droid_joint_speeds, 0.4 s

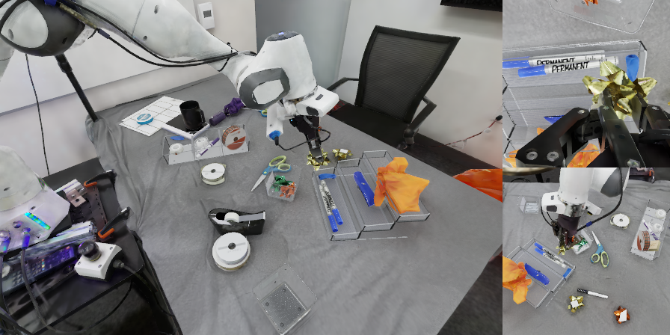R joints -22 49 -6 -80 -2 147 16, 727 -368 145, 25 -21 -94, 65 76 0, 24. Camera 263 -724 617, 40 62 -67, 81 -58 -6

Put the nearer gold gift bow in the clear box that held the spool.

[-0.42, -0.15, 0.05, -0.14, 0.14, -0.28, -0.43, 0.73]
